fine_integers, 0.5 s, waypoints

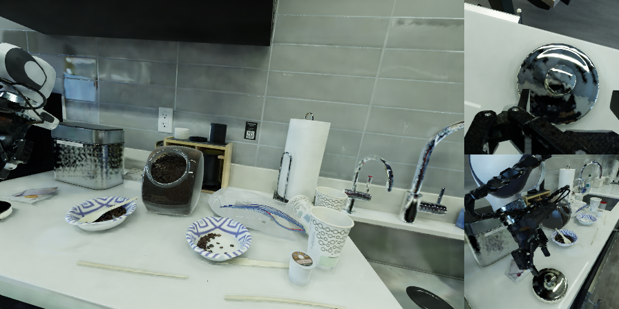R 307 446 98, -42 -29 -86, -60 80 2, 86. Camera 267 -280 301, 84 51 -18, 54 -84 11
30721,44616,9805,8369,-24846,2052,8629

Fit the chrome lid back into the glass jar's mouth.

29704,43686,7641,8327,-24908,2129,8462
